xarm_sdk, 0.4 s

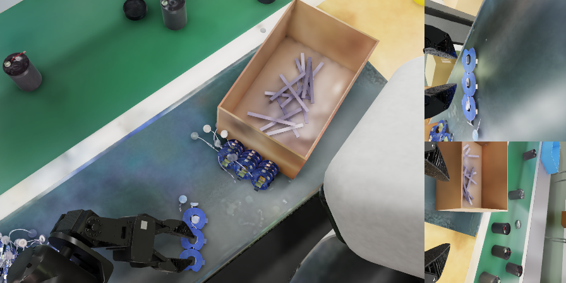R 261 -446 222, 75 31 -58, 37 -93 -2, 92. L 231 152 39, -44 -51 -74, 75 -66 0, 39. Camera 130 169 958, 26 -20 -95, -60 -80 0
right.set_servo_cartesian([260.7, -445.9, 221.8, -178.1, -54.4, 20.4])
right.set_gripper_position(850)
left.set_servo_cartesian([230.9, 152.0, 38.9, 179.7, 42.2, 48.7])
left.set_gripper_position(363)

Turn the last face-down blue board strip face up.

left.set_servo_cartesian([231.3, 151.4, 23.3, 179.7, 42.1, 48.8])
left.set_gripper_position(351)
